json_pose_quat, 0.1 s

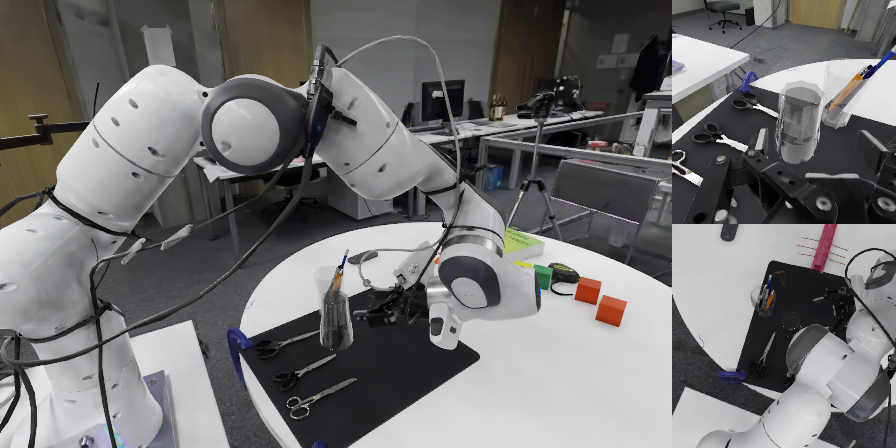R 492 -1 121, -45 80 -38, 87 49 1, 87. Camera 132 -586 579, 42 83 -37, 89 -46 -3
{"arm": {"position": [0.492, -0.001, 0.121], "rotation": [0.478, -0.417, -0.720, -0.282], "gripper": 0.087}}

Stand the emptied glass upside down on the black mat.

{"arm": {"position": [0.488, -0.003, 0.124], "rotation": [0.489, -0.412, -0.715, -0.283]}}
